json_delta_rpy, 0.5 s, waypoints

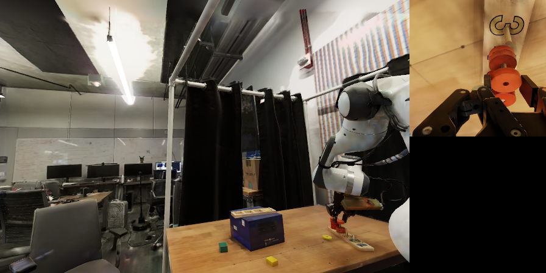R 481 -445 69, 36 -22 -91, 51 86 0, 36. Camera -63 498 392, 91 -40 14, -39 -92 -4

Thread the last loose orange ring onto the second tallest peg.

{"arm": {"position": {"x": -0.2, "y": 1.1, "z": -8.0}, "rotation": {"roll": 0.1, "pitch": 0.1, "yaw": 0.0}, "grip": 0.00}}
